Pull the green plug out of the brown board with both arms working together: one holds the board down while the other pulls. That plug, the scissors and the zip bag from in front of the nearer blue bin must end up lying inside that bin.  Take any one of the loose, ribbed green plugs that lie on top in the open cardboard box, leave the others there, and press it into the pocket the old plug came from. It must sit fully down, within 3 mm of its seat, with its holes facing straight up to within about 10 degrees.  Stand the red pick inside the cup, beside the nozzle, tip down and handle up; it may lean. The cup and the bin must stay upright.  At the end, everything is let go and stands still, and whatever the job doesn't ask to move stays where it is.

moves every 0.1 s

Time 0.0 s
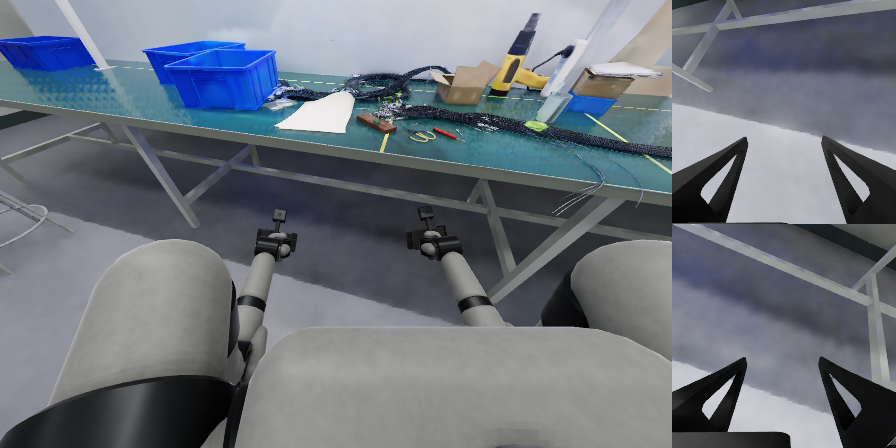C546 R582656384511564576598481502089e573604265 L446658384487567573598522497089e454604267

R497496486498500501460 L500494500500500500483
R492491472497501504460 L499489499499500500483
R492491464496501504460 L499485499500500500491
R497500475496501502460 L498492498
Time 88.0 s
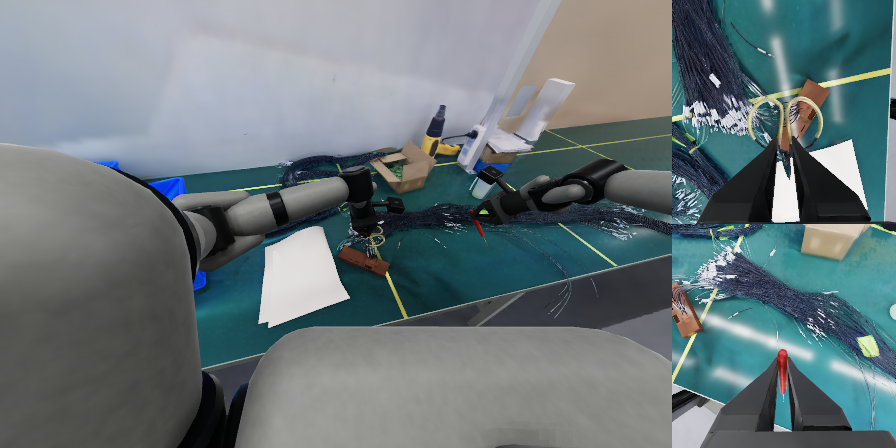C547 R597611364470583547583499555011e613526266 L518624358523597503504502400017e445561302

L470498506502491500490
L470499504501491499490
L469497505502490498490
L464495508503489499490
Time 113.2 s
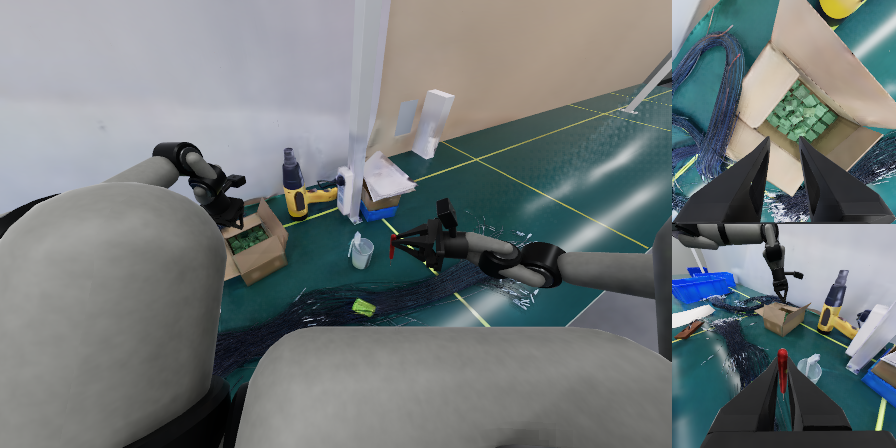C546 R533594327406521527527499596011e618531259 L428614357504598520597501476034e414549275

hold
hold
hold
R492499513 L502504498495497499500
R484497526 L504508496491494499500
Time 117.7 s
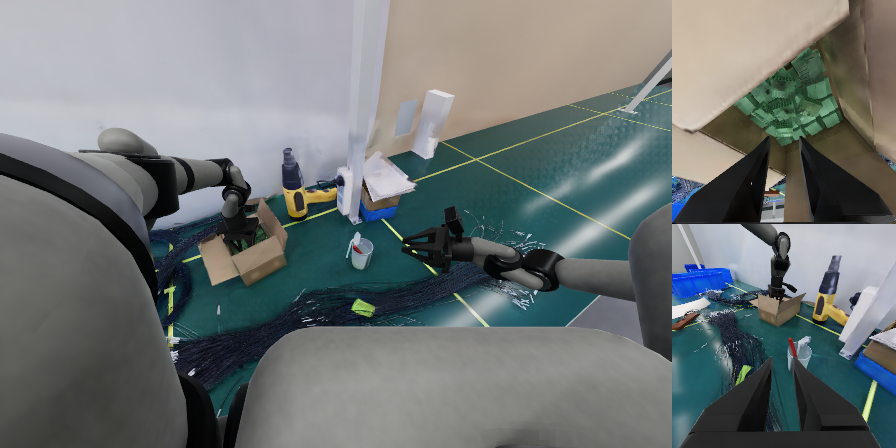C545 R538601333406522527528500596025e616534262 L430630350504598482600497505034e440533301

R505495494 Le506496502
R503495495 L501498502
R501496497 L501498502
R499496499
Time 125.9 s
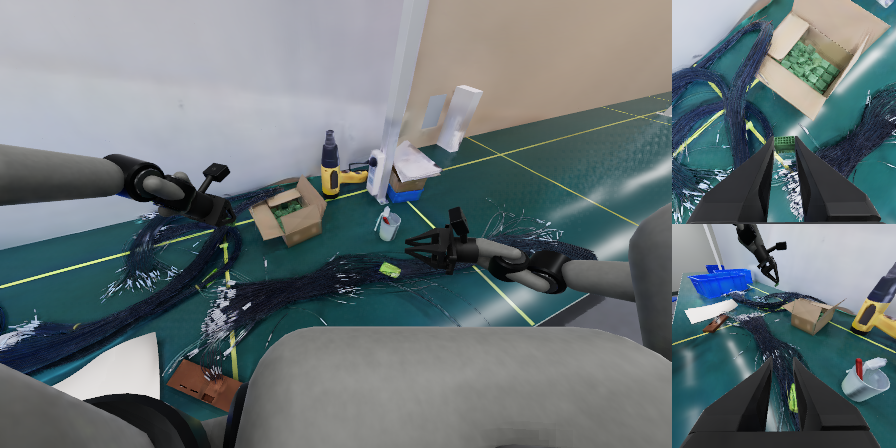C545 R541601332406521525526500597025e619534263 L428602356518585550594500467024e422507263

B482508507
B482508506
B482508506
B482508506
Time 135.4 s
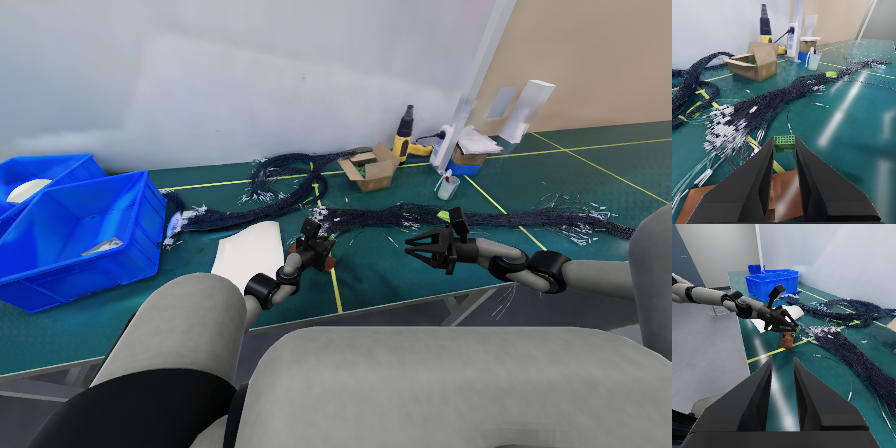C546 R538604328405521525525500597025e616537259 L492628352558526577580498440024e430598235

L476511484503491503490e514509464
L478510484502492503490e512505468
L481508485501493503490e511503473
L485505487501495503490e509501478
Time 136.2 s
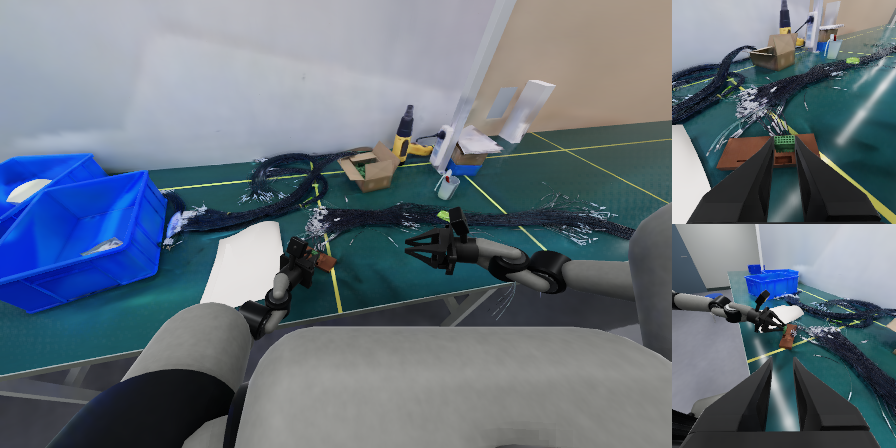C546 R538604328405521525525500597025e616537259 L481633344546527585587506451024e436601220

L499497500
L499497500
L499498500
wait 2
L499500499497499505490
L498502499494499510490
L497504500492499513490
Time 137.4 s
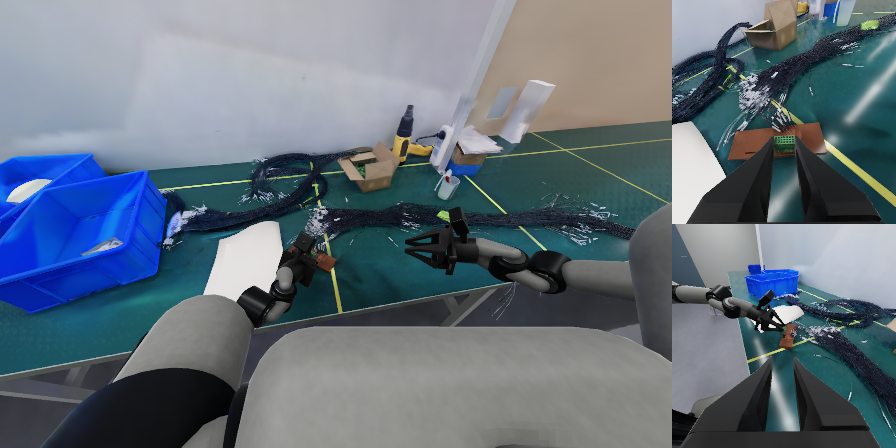C546 R538604328405521525525500597025e616537259 L480635344538545581586517451024e430598225

L499504500
hold
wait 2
L499505501
L499511501499499500490
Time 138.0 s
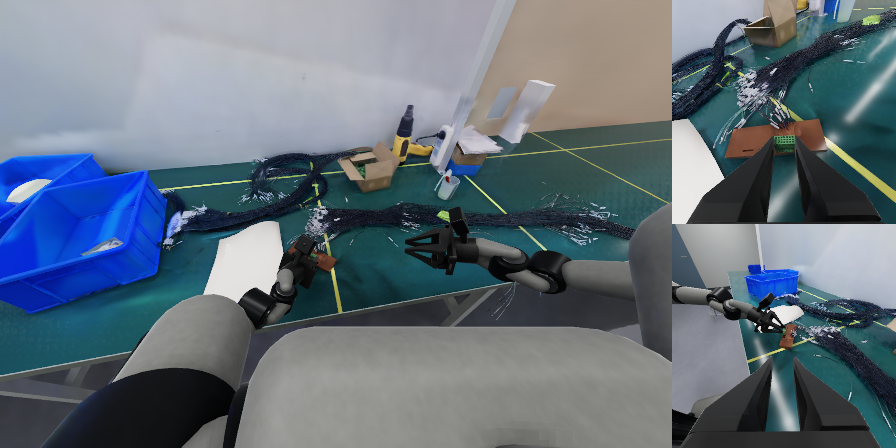C546 R538604328405521525525500597025e616537259 L479638343537546581586517451024e431598226

L499510501
L499505502
L499504502e495496505
L500505500e494495506
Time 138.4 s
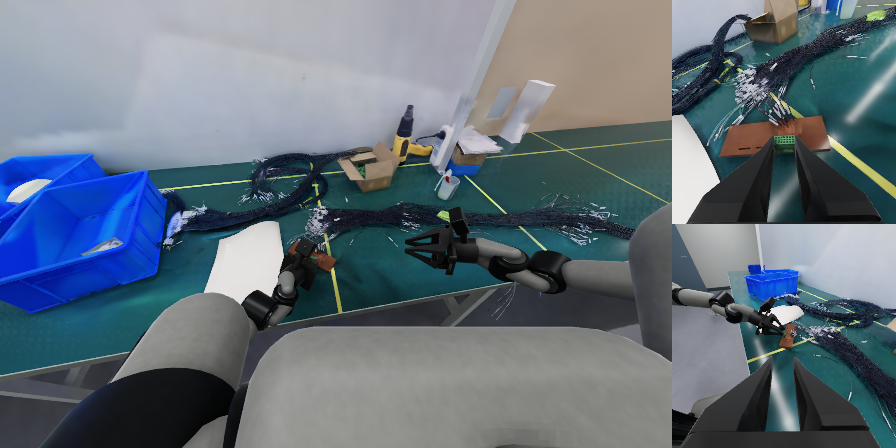C546 R538604328405521525525500597025e616537259 L479640344537545581586517452024e431598226

L499505500
L499506499
L500505499
L501504499
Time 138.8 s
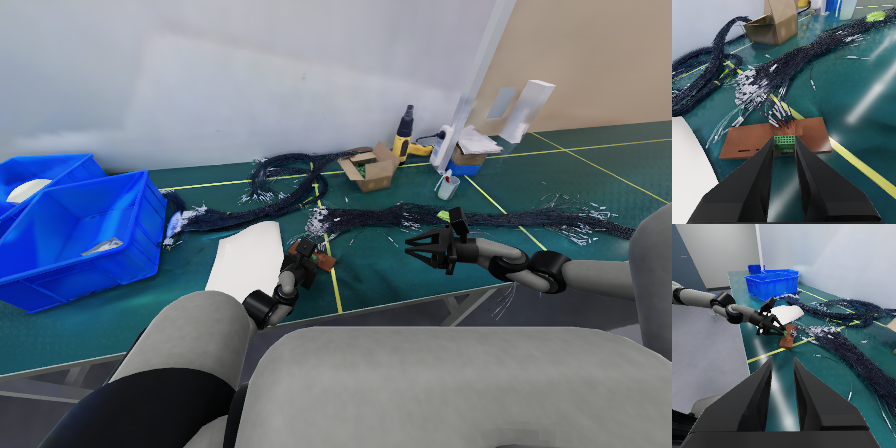C546 R538604328405521525525500597025e616537259 L480640345537544582586517452024e430598227

L502504499
L503504499
L503504498e497497504
L503503498e497497504
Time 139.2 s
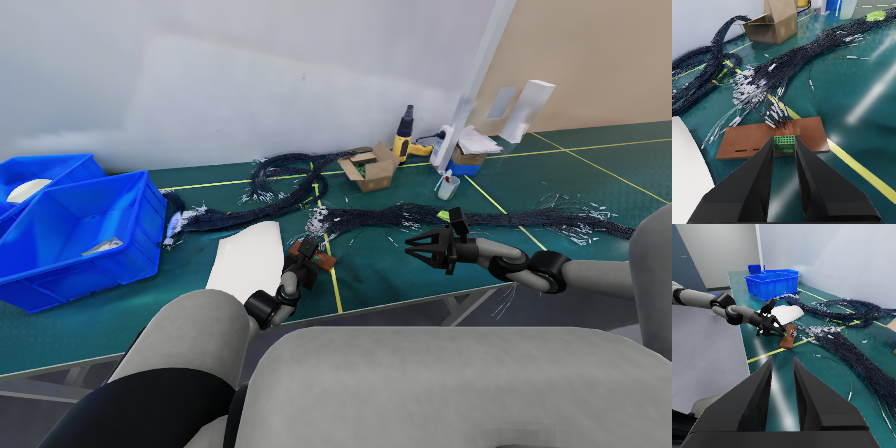C546 R538604328405521525525500597025e616537259 L481641344537544582586517452024e430598228

L502502498
L502502497
L502503497
L502502498
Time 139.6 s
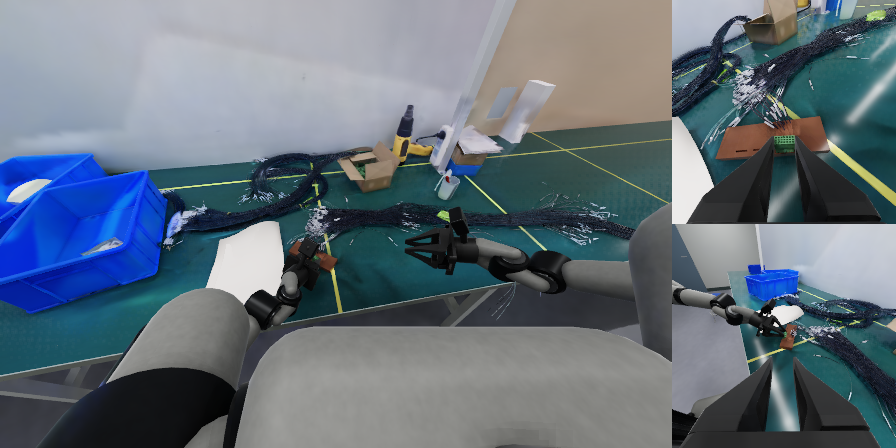C546 R538604328405521525525500597025e616537259 L481641344537544582586517452024e430598229

L502502498
L501502498
L501502498
L501502498
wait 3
L499500500500500497490
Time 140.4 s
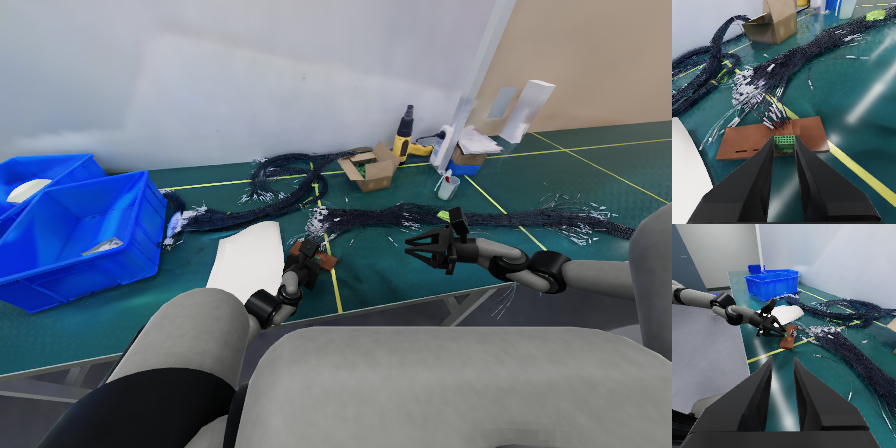C546 R538604328405521525525500597025e616537259 L481641344537544582586517452024e430598229

L499501499501500495490
L498502498502500493490
L498503498502499493490
L498504498501499493490
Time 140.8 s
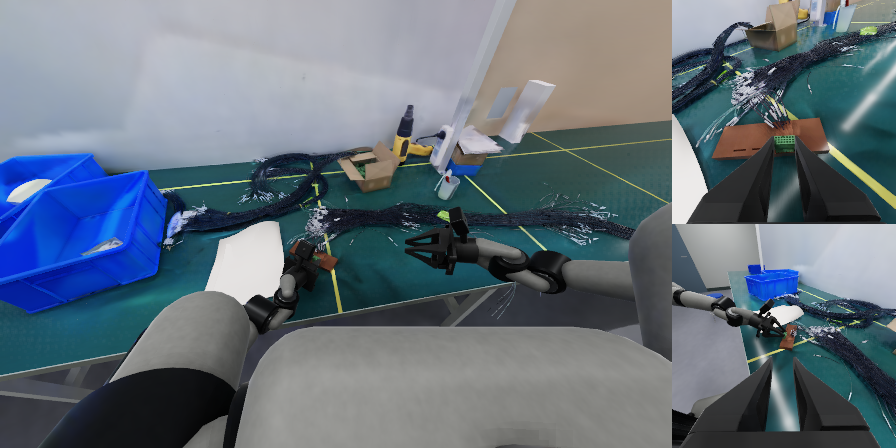C546 R538604328405521525525500597025e616537259 L481641344540539583587511452024e431598227

L497504498501499493490
L497505498501500493490
L497506497501500493490e501499497
L497508497500500495490e499498499
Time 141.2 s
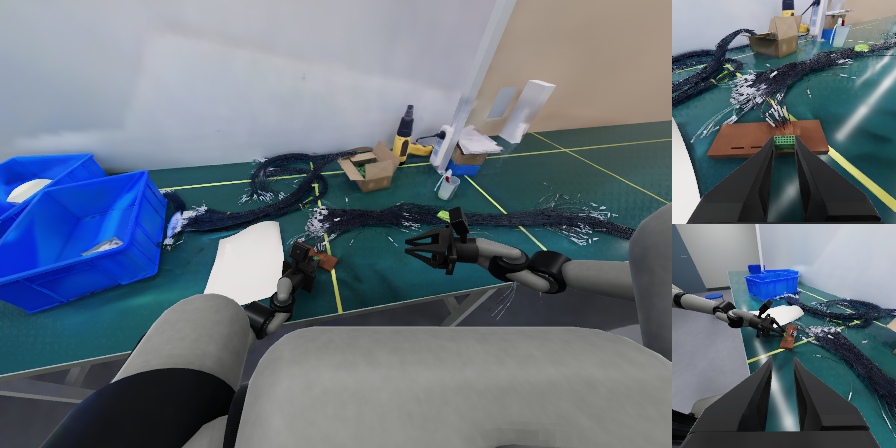C546 R538604328405521525525500597025e616537259 L481642344544532584588503453024e432599226

L496509497499499497490
L497511496497500500490
L497513496495500502490
L497515495494500503490
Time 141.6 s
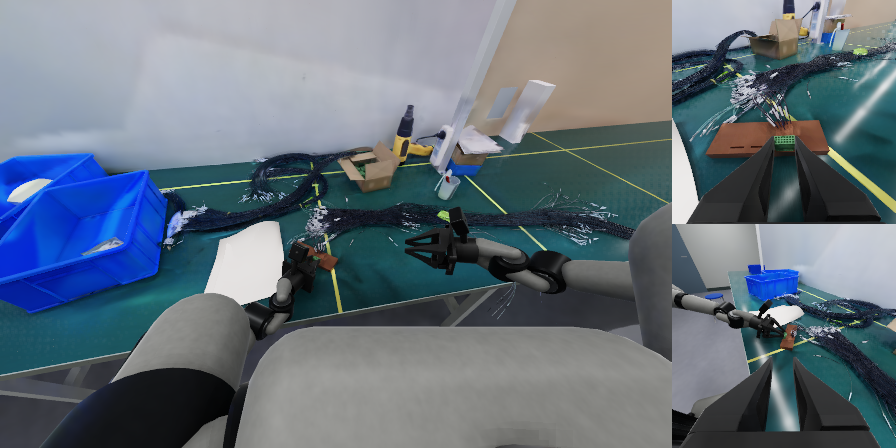C546 R538604328405521525525500597025e616537259 L481642344544531584588502453024e431599226

L497517494493499503490
L497517494494499508490
L498517493495499514490
L496516492499499507490
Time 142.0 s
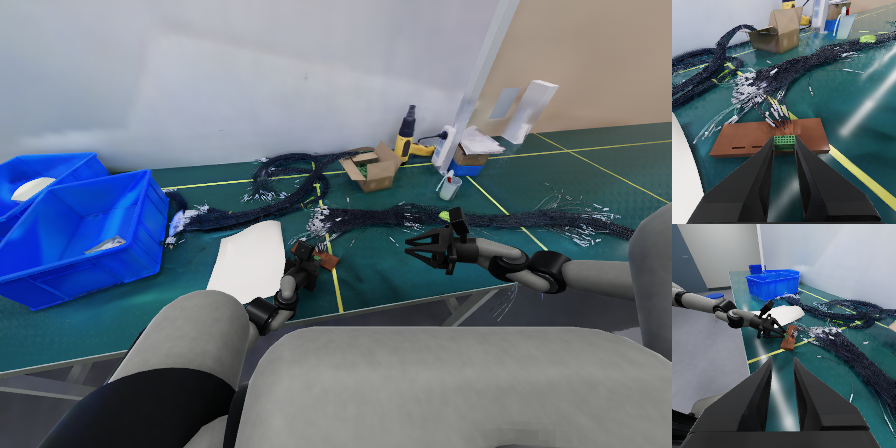C546 R538604328405521525525500597025e616537259 L482642345541536584588509453024e431598227

L494516492501500497490
L492517492496500491490
L492517493490499488490
L493517494487499494490
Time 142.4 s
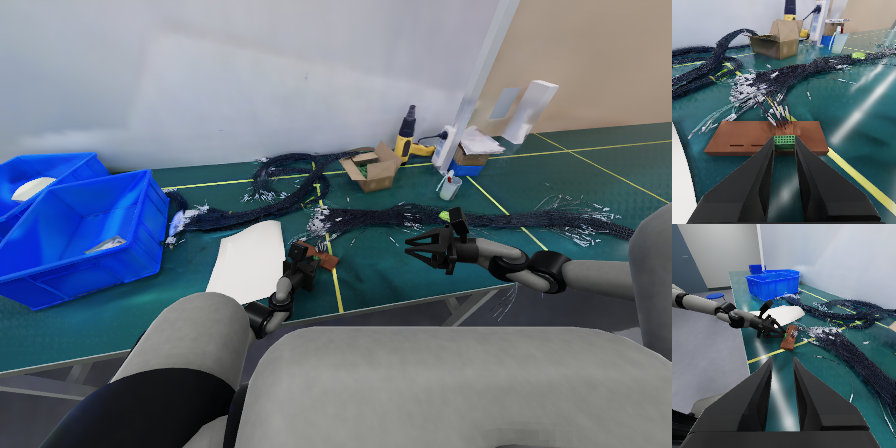C546 R538604328405521525525500597025e616537259 L481642345546531583588496452024e431598227

L494517494485500500490
L495517494489500509490e489492510
L496517494494499515490e491493509
L496517492501499515490
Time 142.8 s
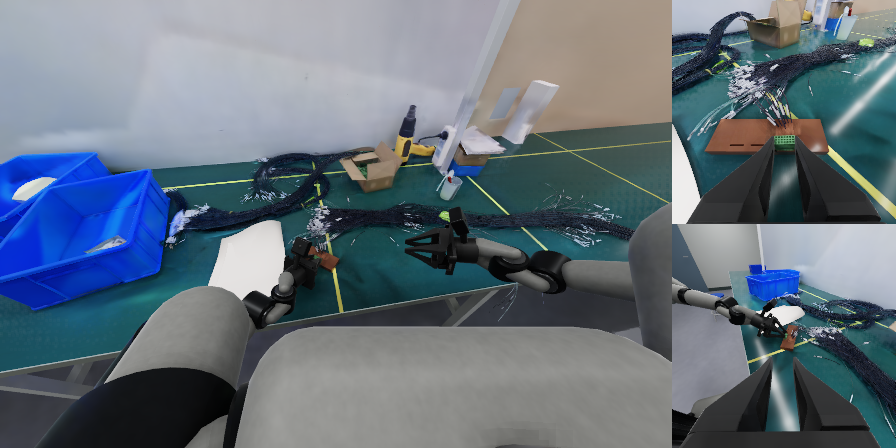C546 R538604328405521525525500597025e616537259 L482642345543540581588501453024e429597230

L496516491505500512490
L494516490505499503490
L493517490503499496490
L492517491497500491490
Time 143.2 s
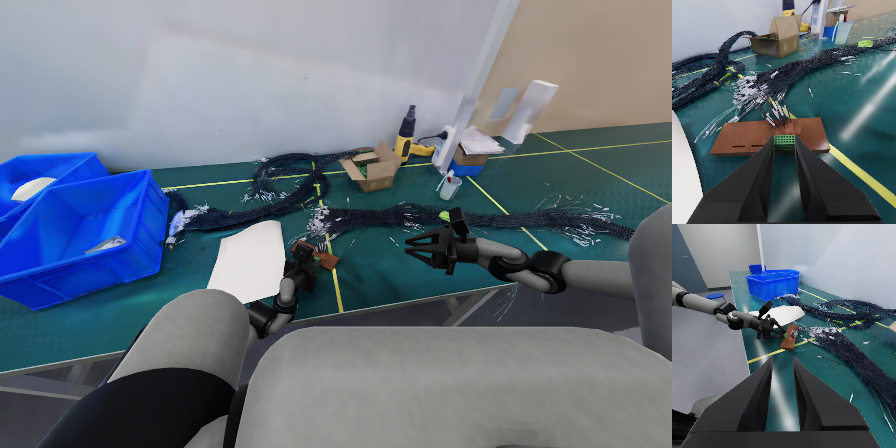C546 R538604328405521525525500597025e616537259 L481642345543531585588506453024e429597228

L492517493490500488490
L494517494486500493490
L494517494485500500490
L495517494489499509490
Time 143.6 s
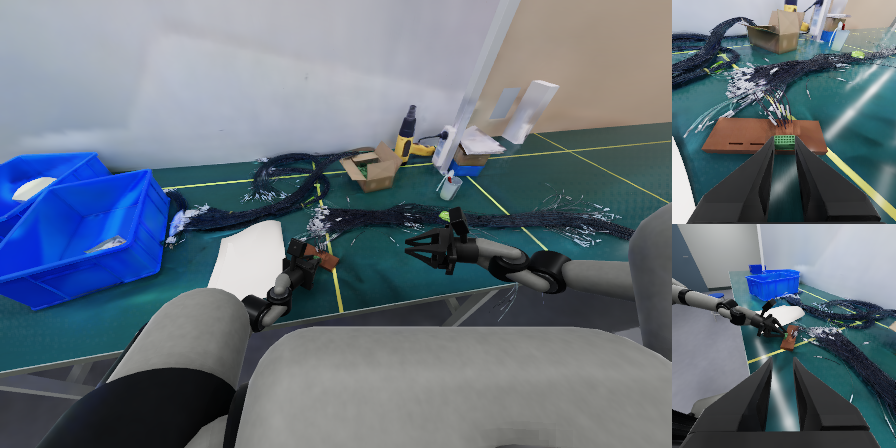C546 R538604328405521525525500597025e616537259 L481642345547537580587493452024e428597229

L496517493494499515490
L496517492501499515490
L496517490506499512490
L495516490506499503490
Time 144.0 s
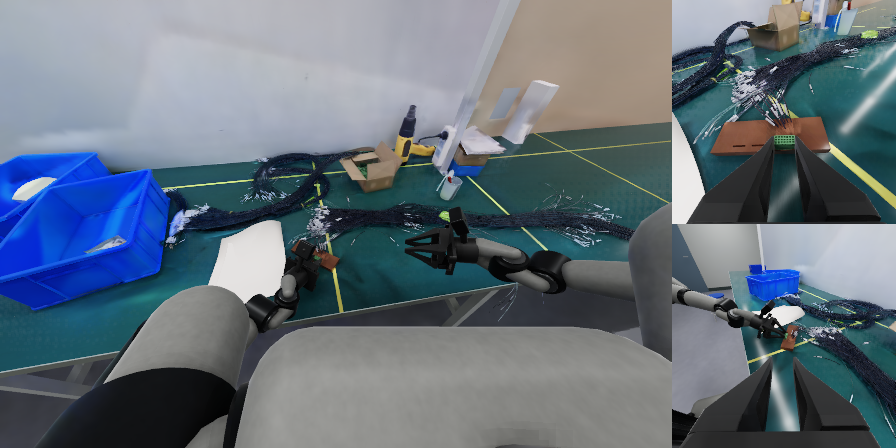C546 R538604328405521525525500597025e616537259 L482642345541537584588510453024e428596230

L493517490503499495490
L492517492496500491490
L492517493490500488490
L493517494486500494490
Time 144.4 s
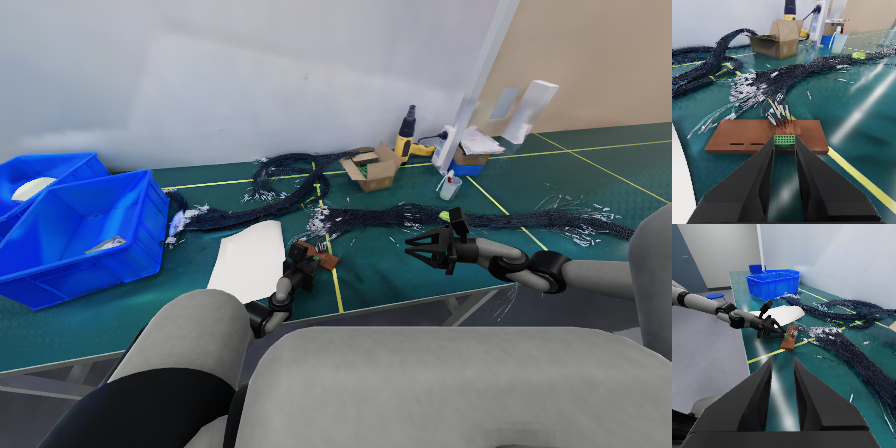C546 R538604328405521525525500597025e616537259 L481642345547531583588496452024e429597229

L494517494485500500490
L495517493489499509490
L496517493494499515490
L495517492499499509490
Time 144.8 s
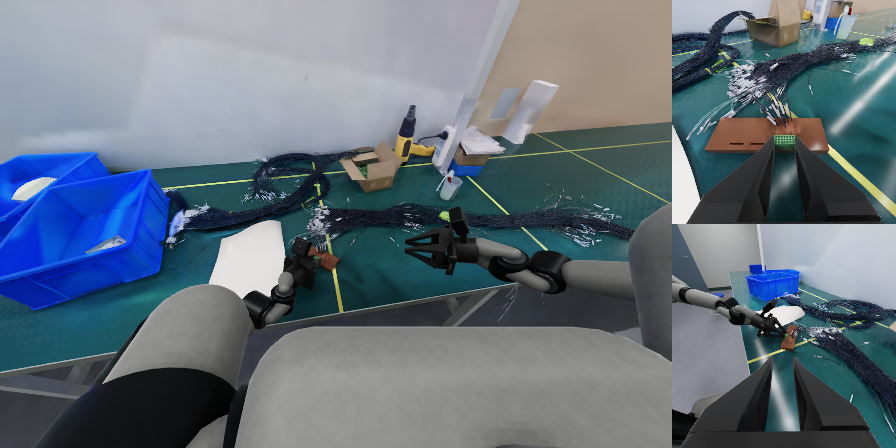C546 R538604328405521525525500597025e616537259 L481642345544540581588500452024e427596231

L494516491502499501490
L494516491
L494516492
L494516492496499502490
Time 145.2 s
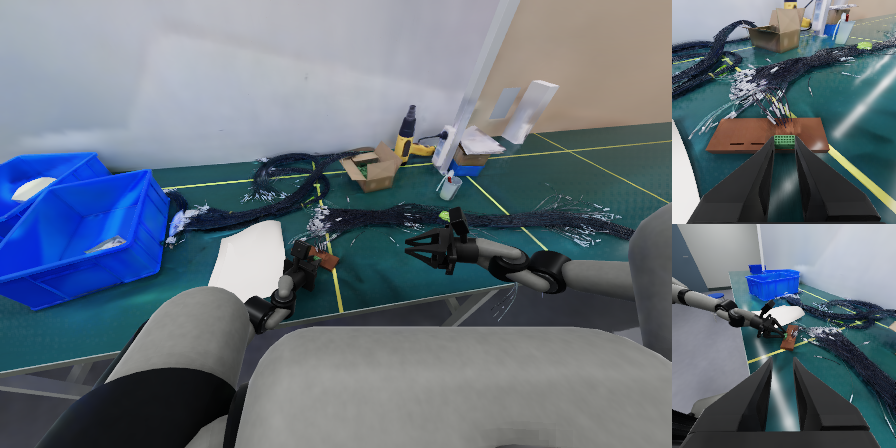C546 R538604328405521525525500597025e616537259 L481642345544536582588501453024e428596230

L494516492496499502490
L494516492496499502490
L494516492496500502490
L494516492496499502490
L494516492496499502490
L495516492496499502490
L495516492496499502490
L495516492496499502490
L495516492496500502490
L495516492496499502490
L495514494498499501490
L496511495499499500490
L496507496501499500490
L497504498502499499490
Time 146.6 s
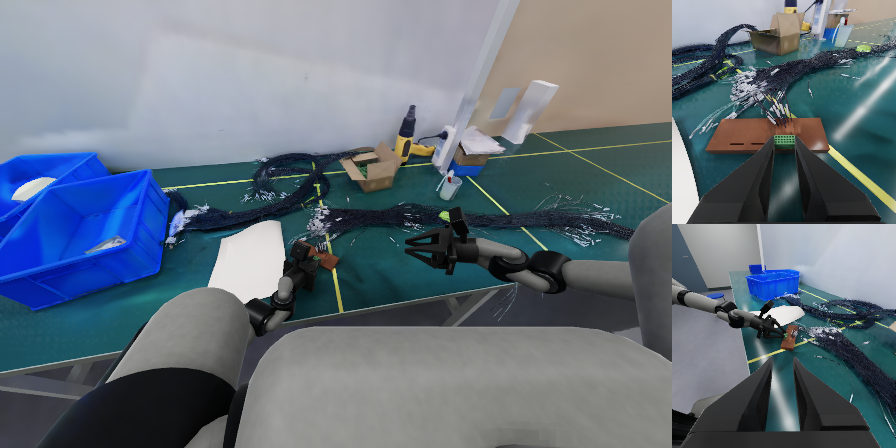C546 R538604328405521525525500597025e616537259 L481642345544533583588501453024e428597229

L498501499502500499490
L499499500503500498490
L499499500502500499515
L499500500501500500515
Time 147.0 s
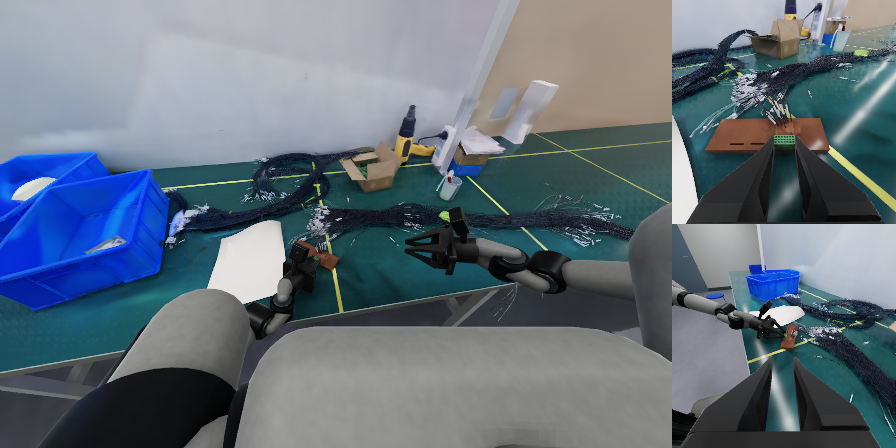C546 R538604328405521525525500597025e616537259 L481642344545530584588501453030e429597228

L499499500501500500513
L499498501
L499496501
L499493501
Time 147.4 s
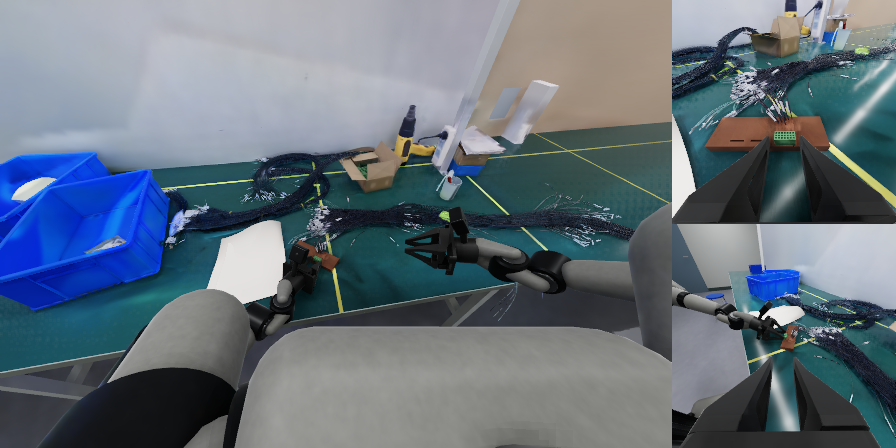C546 R538604328405521525525500597025e616537259 L481643344544531584588501453037e429597228

L498488498
L498483496
L493481488
L489480480
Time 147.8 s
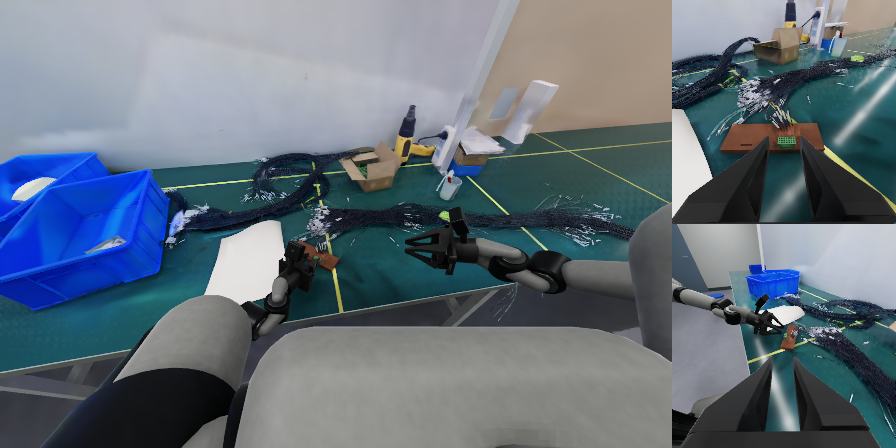C546 R538604328405521525525500597025e616537259 L479636342544529585588501453037e425593225

L489483476
L490486476e477472490
L495492485e484481497
L500498494
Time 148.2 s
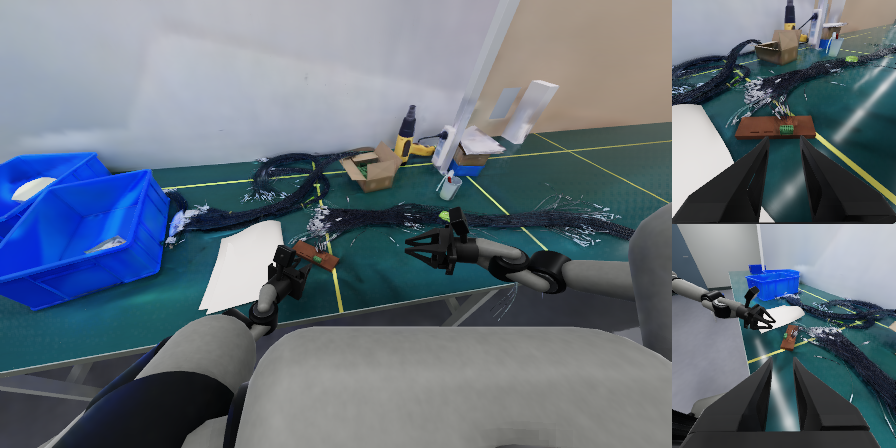C546 R538604328405521525525500597025e616537259 L475632335545531584588502453037e419585222

L501498499
L501497500
L501497500
L500497500
L500498500
hold
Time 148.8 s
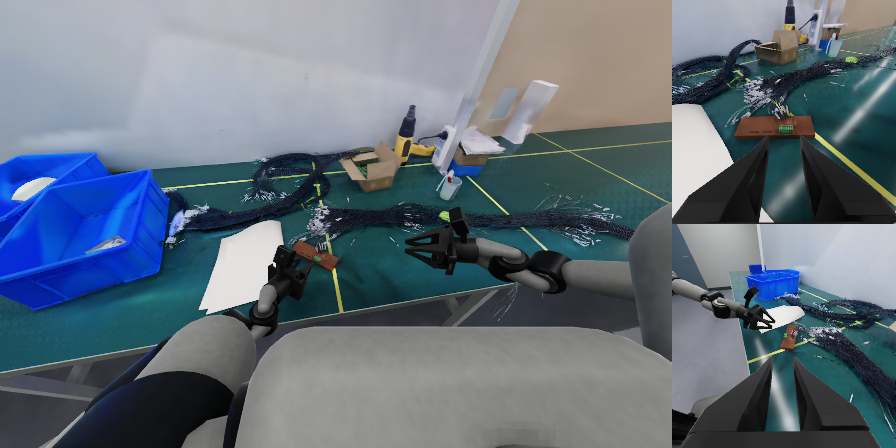C546 R538604328405521525525500597025e616537259 L475632334544530584588501453037e419585221

L500498501
hold
hold
hold
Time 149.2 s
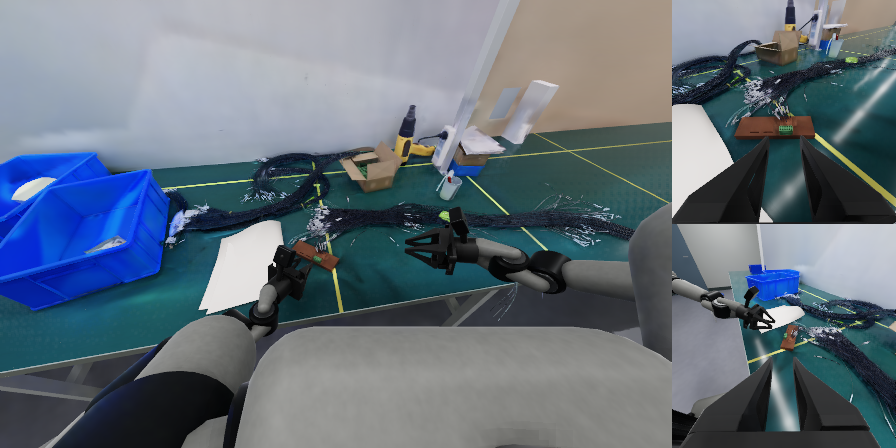C546 R538604328405521525525500597025e616537259 L475632334544530584588501453037e419585221

hold
hold
hold
hold
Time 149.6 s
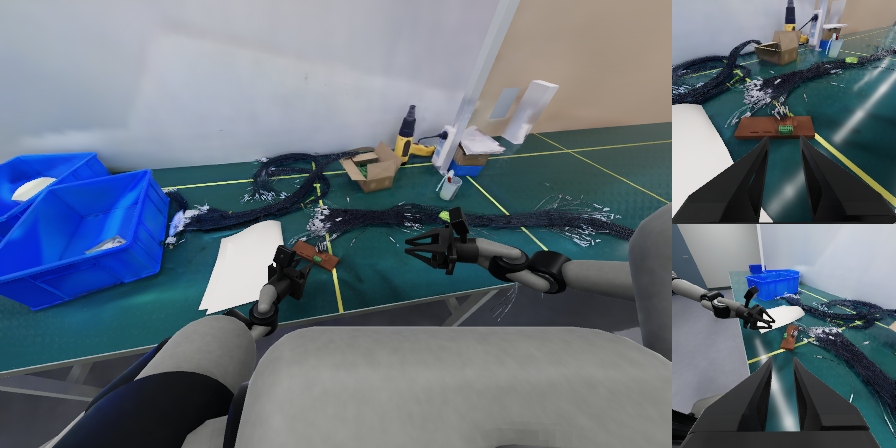C546 R538604328405521525525500597025e616537259 L475632334544530584588501453037e419585221

hold
hold
hold
hold
